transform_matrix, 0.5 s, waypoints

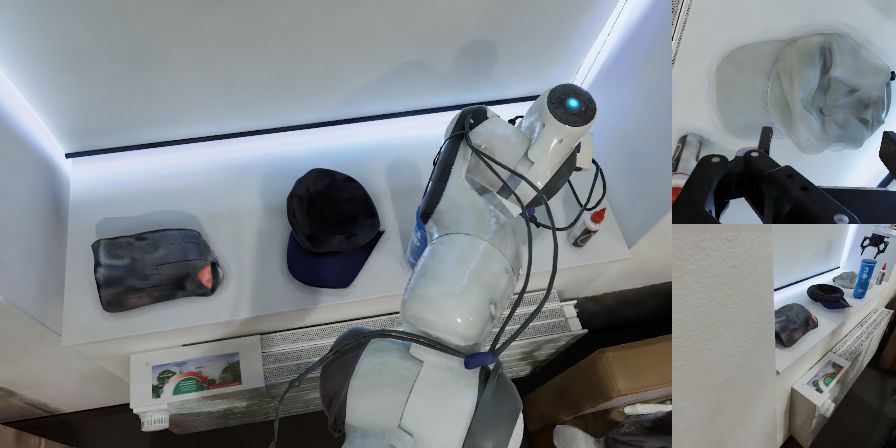R 742 -347 205, 26 -4 -97, 81 55 19, 79. Camera 152 -8 1154, 46 0 -89, 0 -100 0
matrix: -0.526 0.811 0.255 0.742 0.832 0.553 -0.044 -0.347 -0.177 0.189 -0.966 0.205; gripper: 0.079

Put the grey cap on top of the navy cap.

matrix: -0.535 0.810 0.240 0.741 0.831 0.555 -0.021 -0.350 -0.150 0.189 -0.971 0.175
